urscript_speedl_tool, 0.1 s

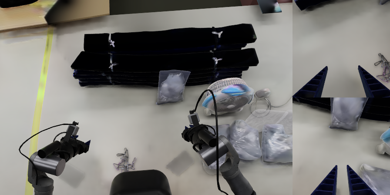R 194 1117 384, -24 73 64, 95 2 33, 22. L -326 1126 326, 25 76 60, 93 -2 -36, 67. Camera 1299, -1 90 44, 100 1 0

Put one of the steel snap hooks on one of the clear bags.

speedl(in_tool([-0.030, -0.065, 0.016, -0.06, -0.33, -0.01]), a=5) # right
rq_move(204) # right
speedl(in_tool([-0.065, 0.098, 0.037, -0.12, -0.47, 0.25]), a=5) # left
rq_move(125) # left
